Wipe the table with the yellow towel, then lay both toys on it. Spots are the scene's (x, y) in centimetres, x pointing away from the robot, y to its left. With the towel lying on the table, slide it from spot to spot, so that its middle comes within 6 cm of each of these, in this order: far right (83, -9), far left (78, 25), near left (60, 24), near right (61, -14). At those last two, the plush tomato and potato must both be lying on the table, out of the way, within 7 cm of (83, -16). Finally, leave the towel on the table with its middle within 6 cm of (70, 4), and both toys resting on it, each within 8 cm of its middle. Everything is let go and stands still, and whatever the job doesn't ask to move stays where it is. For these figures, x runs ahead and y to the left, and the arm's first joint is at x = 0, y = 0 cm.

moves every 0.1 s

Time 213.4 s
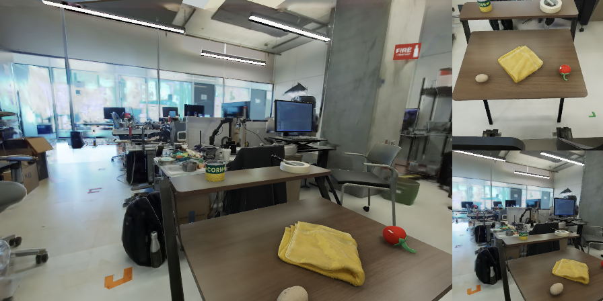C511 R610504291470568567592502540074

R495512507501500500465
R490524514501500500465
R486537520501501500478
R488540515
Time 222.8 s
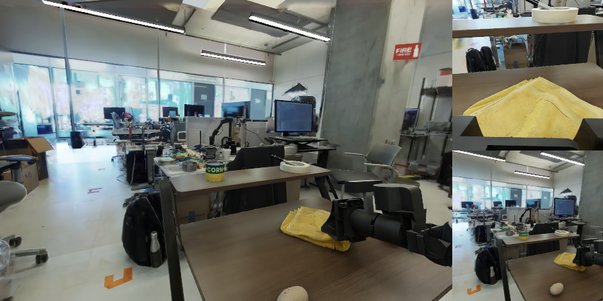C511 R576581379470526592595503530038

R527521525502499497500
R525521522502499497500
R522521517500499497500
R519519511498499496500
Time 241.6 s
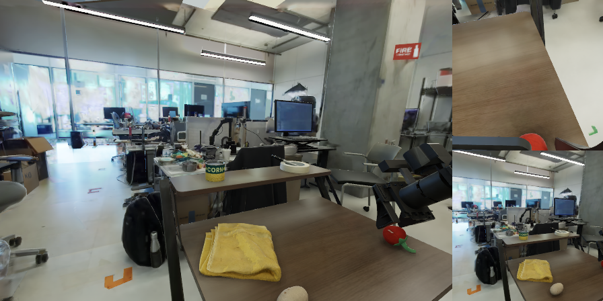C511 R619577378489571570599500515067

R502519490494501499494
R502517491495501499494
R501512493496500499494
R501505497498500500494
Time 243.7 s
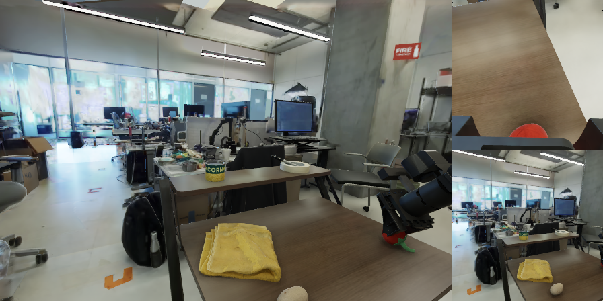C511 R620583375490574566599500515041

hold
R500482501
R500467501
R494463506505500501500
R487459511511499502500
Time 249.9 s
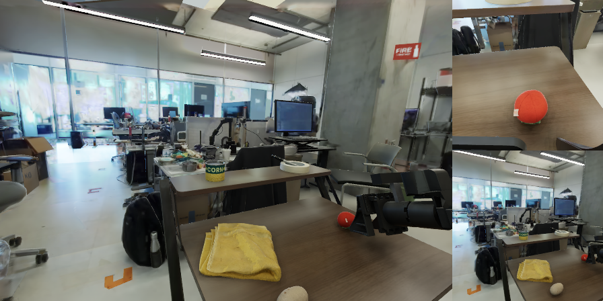C511 R602581381478542588597500524073

R500495502501500500460
R499493504502500500460
R499493505502500500460
R499493506502500500473
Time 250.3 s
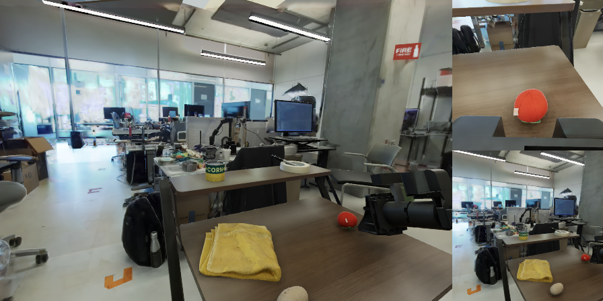C511 R602581381478543588597500524013

R499493507503500501495
R498493508503500501500
R498495509503500501500
R497495509503500501500
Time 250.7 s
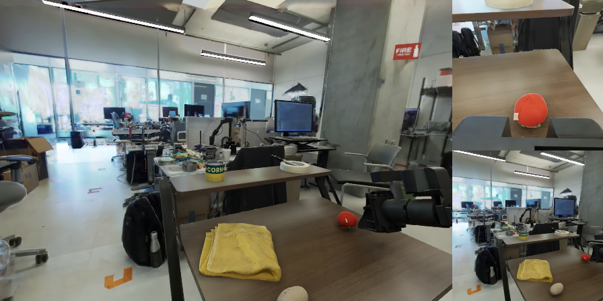C511 R601579382478541588597500524009

R498499508
R498505506502500500500
R498510506
R498513507502500500500
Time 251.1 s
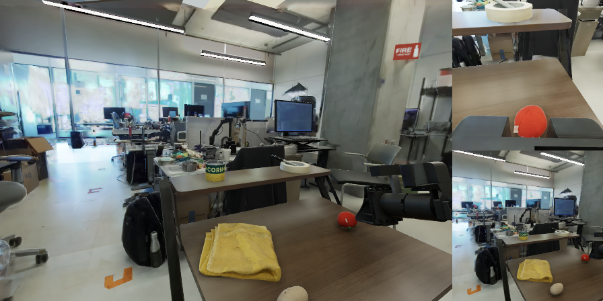C511 R601575385477537590597500524009

R499516508503500500500
R499518508503500500500
R498517509504500501500
R498513511506500501500
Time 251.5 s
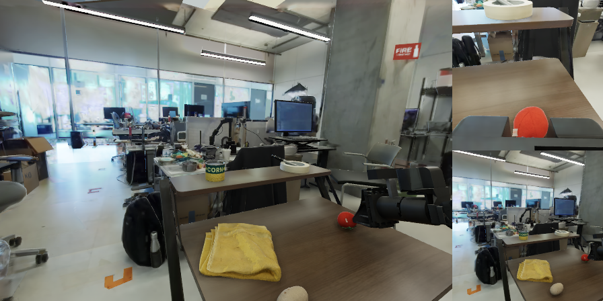C511 R600578386477537590597500524009

R497508513507500501500
R497505514508500502500
R497503515509500502500
R497503514509500502500
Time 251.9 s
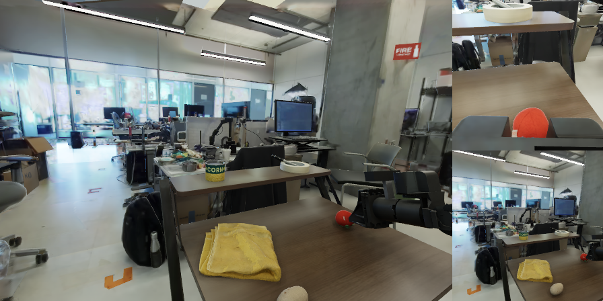C511 R599579390477532592597500524009

R497505514508500502500
R497506513508500502500
R497507512508500502500
R497508510507500502500
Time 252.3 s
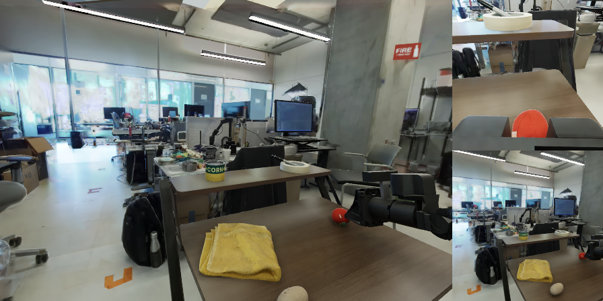C511 R598579394476526594597500524009

R498508508507500502500
R499507506508500502500
R498507505508500502500
R498506505508500502500
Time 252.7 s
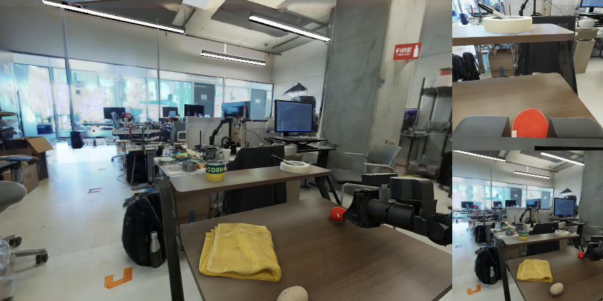C511 R598579395476522594597500524009

R498504505507500502500
R499504504506500501500
R499503504505500501500
R500503504505500501500
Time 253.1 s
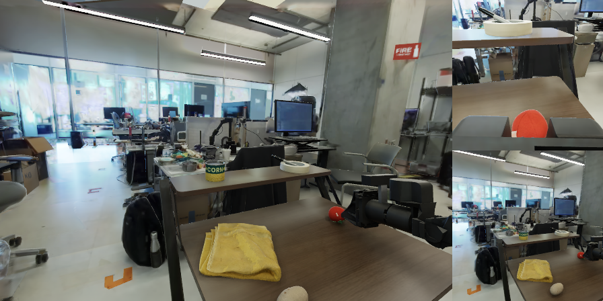C511 R598579397476519595597500524009

R500506503504500501500
R500509502503500501500
R500511501
R500513500
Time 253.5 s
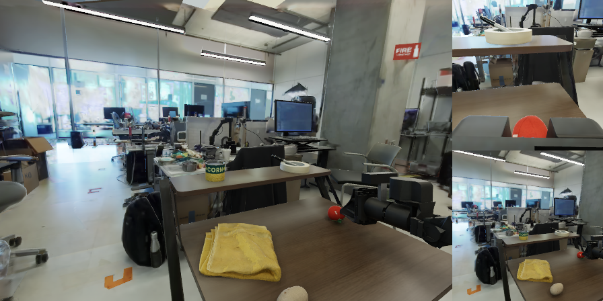C511 R597577398476515596597500524009

R499515499501500500500
R500516499
R500519498
R501521496
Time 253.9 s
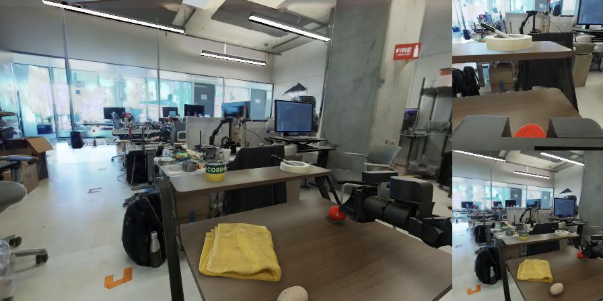C511 R597575399476511596597500524009

R501522495497500499500
R502522495496500499500
R502522494496500499500
R502520493496500499500
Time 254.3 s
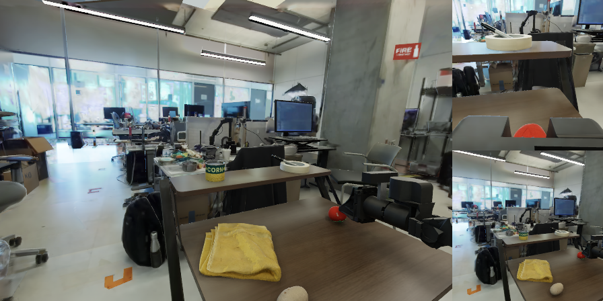C511 R597575399476511596597500524009

R502518493497500499500
R501506496
R499479503504500501500
R499470504505500501500
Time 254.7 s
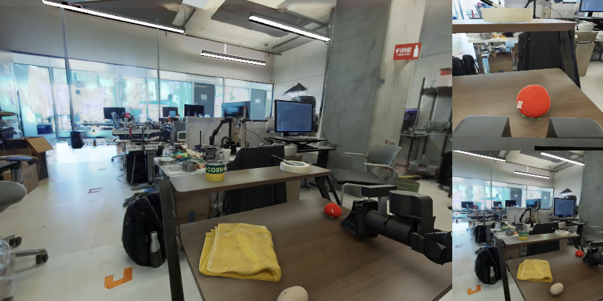C511 R598586396476518595597500524009

R500467504504500501500
R500465504504500501500
R500460503502500500500
R500455501500500499500
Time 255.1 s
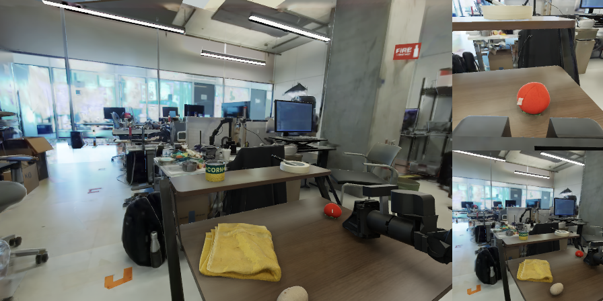C511 R598586394476521595597500524009

R500451498497500499500
R501446498496500499500
R501447498497500499540
R501451498499500499540
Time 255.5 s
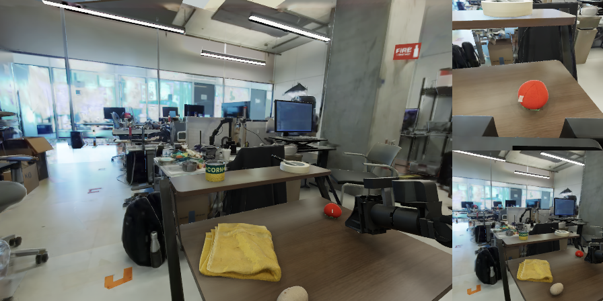C511 R599582390477530592597500524033

R501458498499500499533
R501466497499500499511
R502469496499500499500
R502468496499500499500
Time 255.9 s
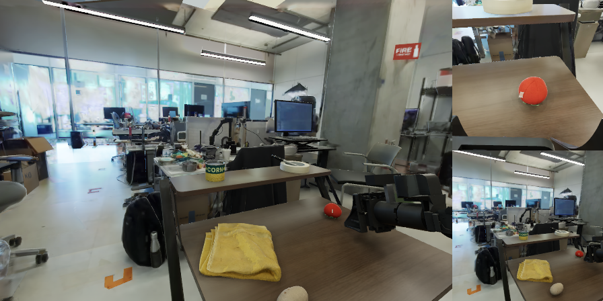C511 R600582387477536590597500524054

R501464498500500500500
R500459504503500500500
R499456507505500501500
R499457509506500501500
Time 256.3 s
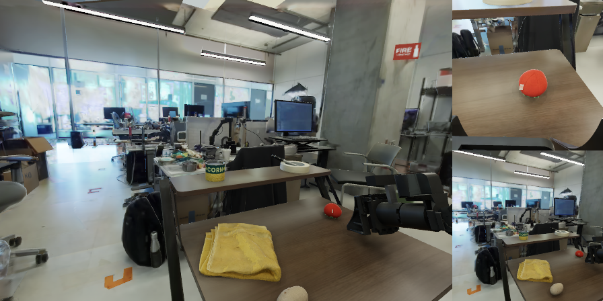C511 R601582385478540589597500524054

R498459508506500501500
R498460508506500501500
R498460508506500501500
R499461509506500501500
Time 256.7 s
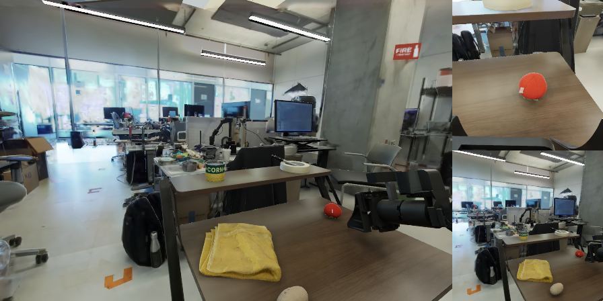C511 R600579385477539589597500524054

R499467508505500501500
R499480505503500500500
R500496501
R500508498
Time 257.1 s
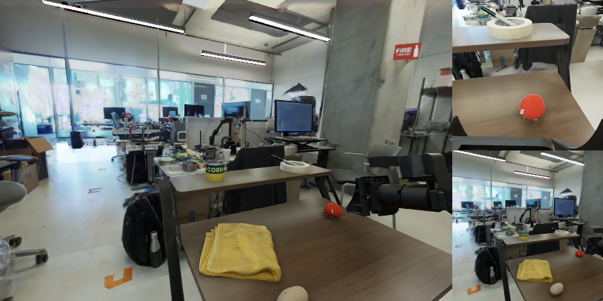C511 R600569388477534591597500524054

R501511498
R501511498
R501510498
R501510498
R501510498
R501509499
R500509499
R500508499
R500508499
R501507499
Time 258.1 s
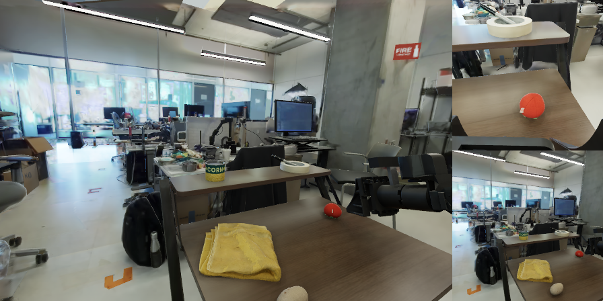C511 R600570388477535591597500524054

R500507499
R500506499
R500504500
hold
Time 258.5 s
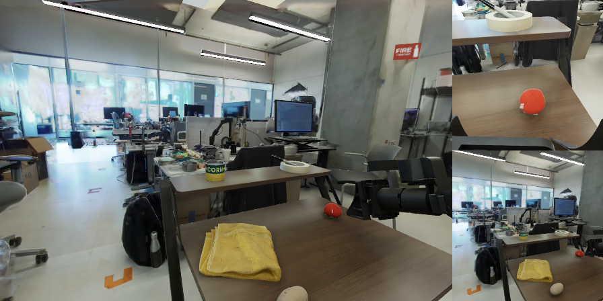C511 R600572387477536591597500524054

R500498501
R500496502
R500496502
R490482492501493500510
R480468483501486500510
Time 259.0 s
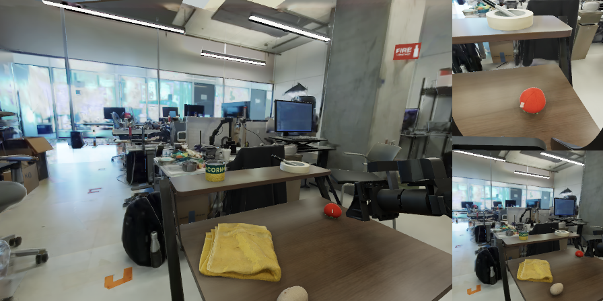C511 R600574386476537590596500526062

R471465473500481499505
R464454471502478500500
R464445479506480501500
R463447481506478502500
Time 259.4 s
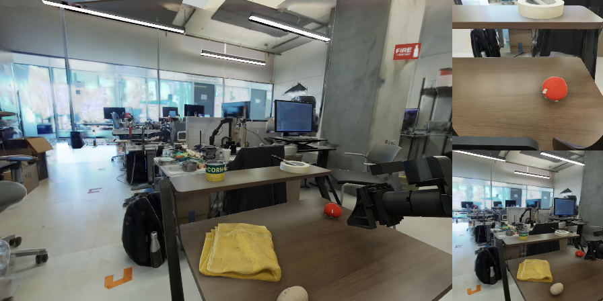C511 R594572377462542582591500542064

R465456480505476502500
R467465475504474501500
R468472469502474500500
R466474465501473499500
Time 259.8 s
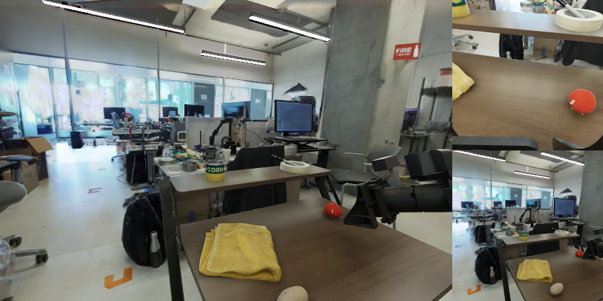C511 R586569372445541572579500561064

R462472463501472500500
R460470462502471500500
R459469461502471500500
R461470460502471500500
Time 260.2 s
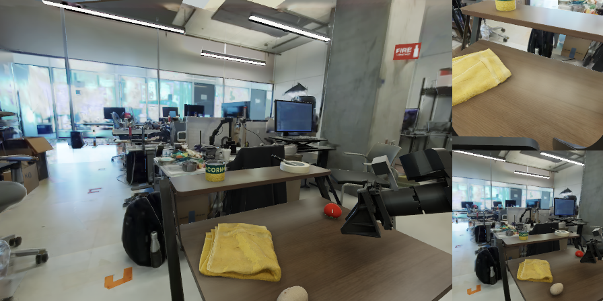C511 R576569362429543555561500579064

R463472459502472500500
R465473460501472501500
R466472461501472501500
R467470464502472501500
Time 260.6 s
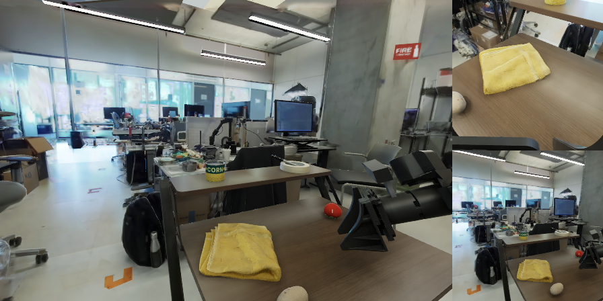C511 R567571351418546533539503592064

R467468469503472501500
R468471470504473502500
R470480467502473501500
R471498459499474500500
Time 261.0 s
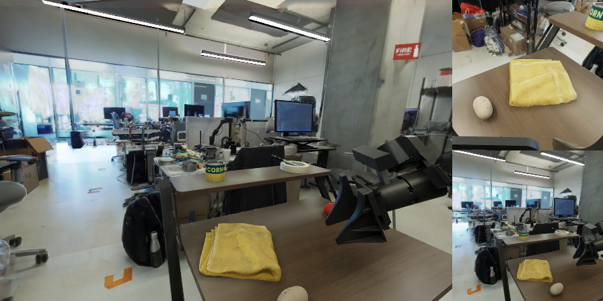C511 R558562345411544514515497599064

R474511457496477499500
R477520456495481498500
R486519466494487498500
R489516474496489499500
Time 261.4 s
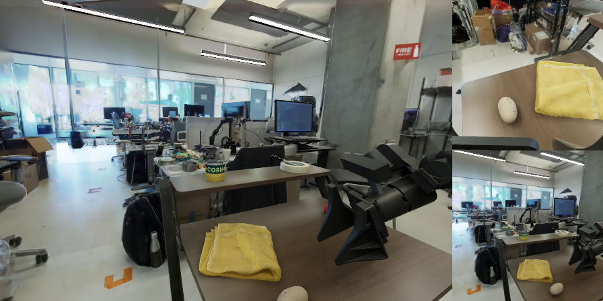C511 R551566336411546499498500600064

R491510482498490500500
R491507486499491501500
R491506486499492501500
R491506485499492501500
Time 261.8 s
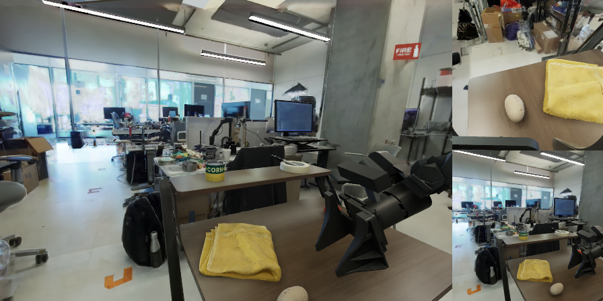C511 R550569333412546492491501600064

R491506485499493500500
R491505486499493500500
R491504487499494501500
R491504488499494501500
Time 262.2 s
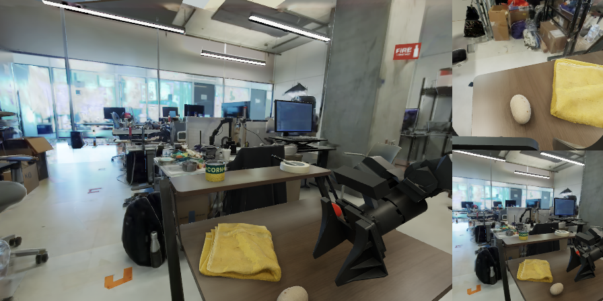C511 R548572330413547487485501599064

R493503490498495501500
R495501492498496501500
R496499493499497501500
R496498493
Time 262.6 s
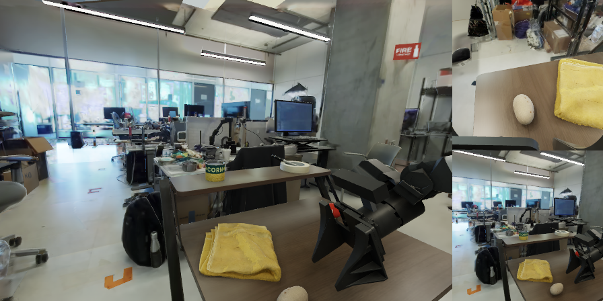C511 R548573329413547484483501599064

R496497494
R496498494
R496498495
R497498496
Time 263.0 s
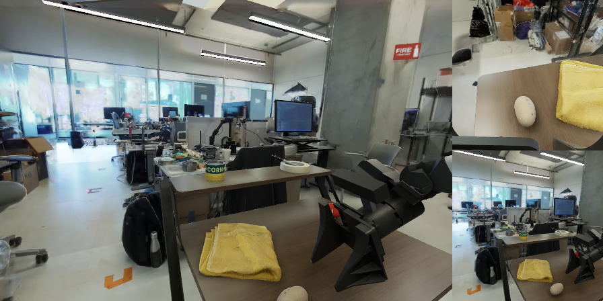C511 R547573328413546483482501598064

R499498497
hold
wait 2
R492506498
R483512496
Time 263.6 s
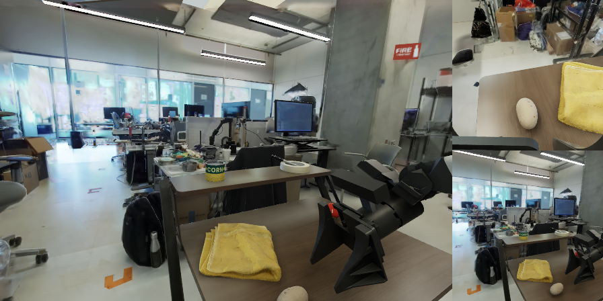C511 R546573327413546482481502598064

R475517494
R469522494
R470522498
R473518504502502500500
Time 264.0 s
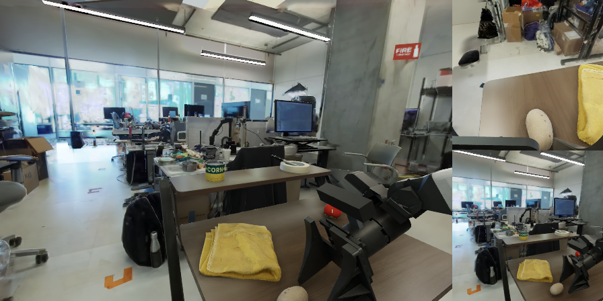C511 R538579321414545477477506597064

R479509511504504500500
R484504516505505501500
R489503515504505500500
R489504514504505500500
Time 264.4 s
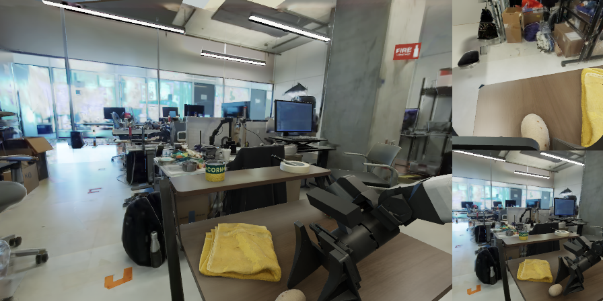C511 R534580321413545477477505597064

R490506513504504500500
R491507510503504499500
R491506510503504499500
R493506509503504499500
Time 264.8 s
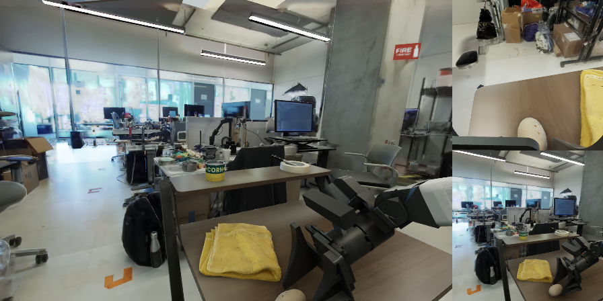C511 R532581321413545478477504597064

R493505509503504499500
R493505510503504499500
R494505511503504499500
R495505511503504499500
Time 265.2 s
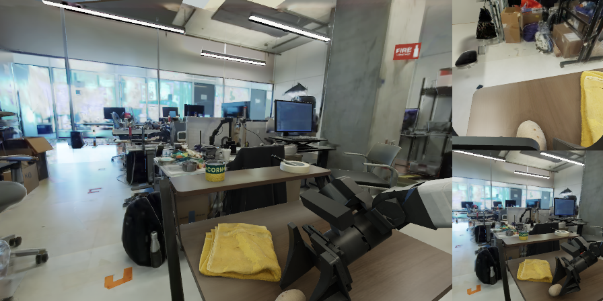C511 R531581321413545478477503597064

R497505509502504499495
R498505509502504499495
R498505509502504499494
R498504508502503499494
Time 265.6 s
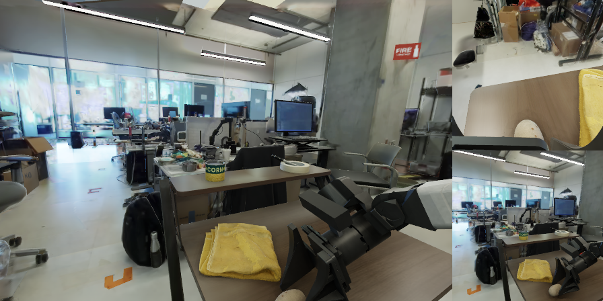C511 R531582322413546480479504598053

R497502506502502500494
R498499505502501501494
R498498502501501501494
R499498501501500501494
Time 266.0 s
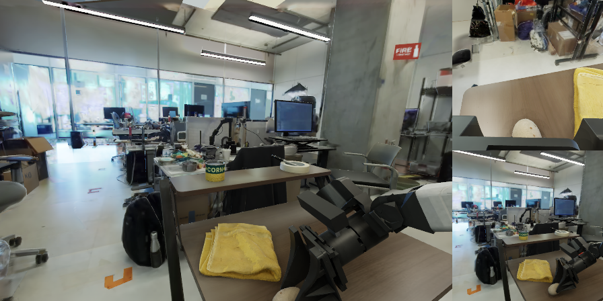C511 R530583324413546482481502598041

R500499499500500500494
R501500498499499499494
R501501497499499499494
R501500497499500499494
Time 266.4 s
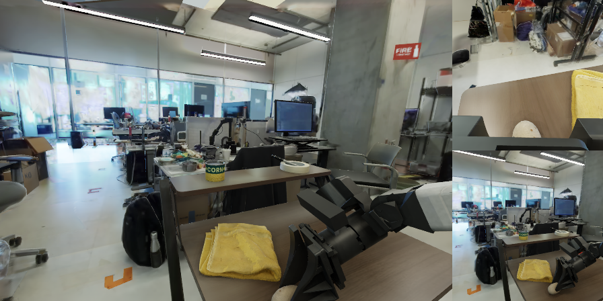C511 R529582324413545483481501598030

R502502496499500499494
R502502497499500499494
R502499498499500500495
R501497500500500500494
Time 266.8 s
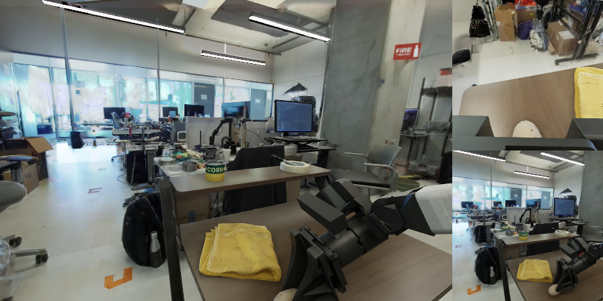C511 R530583324413546482481502598027

R501497500500500500507
R501497500
R501497500
R501497500
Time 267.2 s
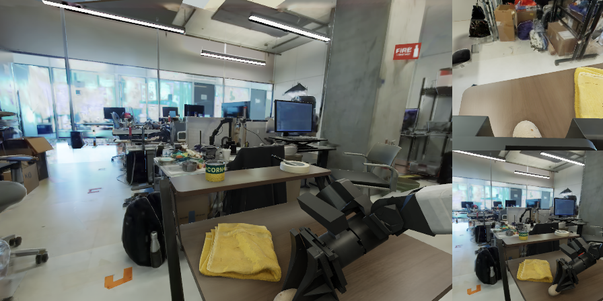C511 R530583323413546482481502598027

R501497500
R500497500
R500497500
R500497500
R500498500
R500498501
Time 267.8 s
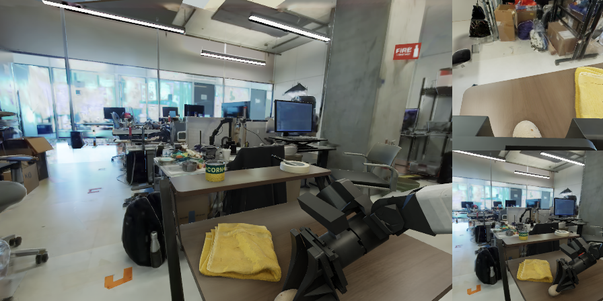C511 R530583323413546482481502598027

R500480501
R500462501
R508453510501505501500
R513446522503511502500
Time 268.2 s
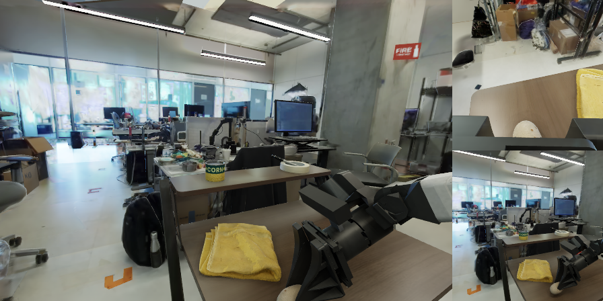C511 R532578321414548481482506598027

R520453534504515504500
R524462547508518506500
R526473552508519506500
R528482551508522505500
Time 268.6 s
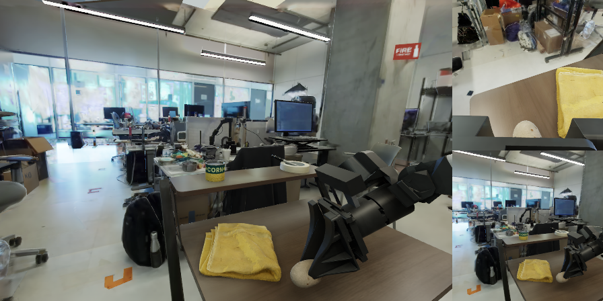C511 R538570326412547492494506600027

R525483548509524506500
R523480546510525506500
R522474550512525508500
R524470557513526509500
